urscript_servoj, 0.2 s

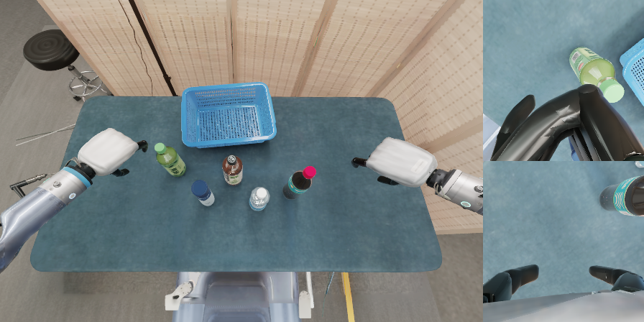R joints 22 -56 56 -64 -4 -52 -113, 447 -336 251, 0 0 -100, 53 85 0, 55, tips -12 93 119, -25 139 134, -27 83 82, -42 84 70, -57 82 62. L joints -48 -46 -6 -101 70 40 18, 466 292 228, 4 -14 -99, 83 -54 11, 63, tips 19 87 126, 34 140 135, 32 80 80, 45 82 66, 61 82 59. Camera 264 -8 740, 38 1 -92, 4 -100 1
servoj([0.3760, -0.9837, 0.9829, -1.1200, -0.0699, -0.9011, -1.9744]) # right
rq_move(110) # right
set_thumb([-0.012, 0.093, 0.119]) # right
set_index([-0.025, 0.139, 0.134]) # right
set_middle([-0.027, 0.083, 0.082]) # right
set_ring([-0.042, 0.084, 0.070]) # right
set_little([-0.057, 0.082, 0.062]) # right
servoj([-0.8427, -0.8001, -0.1110, -1.7672, 1.2258, 0.7011, 0.3189]) # left
rq_move(87) # left
set_thumb([0.019, 0.087, 0.126]) # left
set_index([0.034, 0.140, 0.135]) # left
set_middle([0.032, 0.080, 0.080]) # left
set_ring([0.045, 0.082, 0.066]) # left
set_little([0.061, 0.082, 0.059]) # left

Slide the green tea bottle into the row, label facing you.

rq_move(91) # right
set_thumb([-0.012, 0.094, 0.119]) # right
servoj([-0.9468, -0.8344, -0.1203, -1.6798, 1.2487, 0.5908, 0.2969]) # left
rq_move(90) # left
